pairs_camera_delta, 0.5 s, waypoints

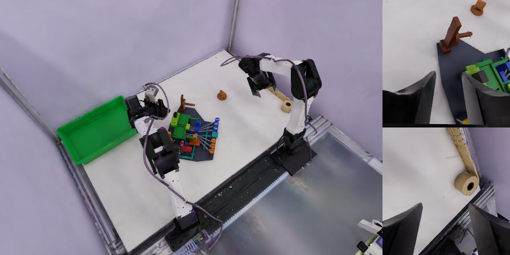R 396 -191 1260, 51 18 84, 83 -35 -43, 72. L -131 -93 1169, 57 -46 68, 82 28 -49, 43. Camera 1055, 0 -55 -83

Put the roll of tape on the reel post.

R: position x=+70 y=+36 z=+0 rotation rx=+30.7 ry=+14.3 rz=+40.4 grip=+15 | L: position x=+0 y=+0 z=+0 rotation rx=+0.1 ry=+0.1 rz=+0.0 grip=+1
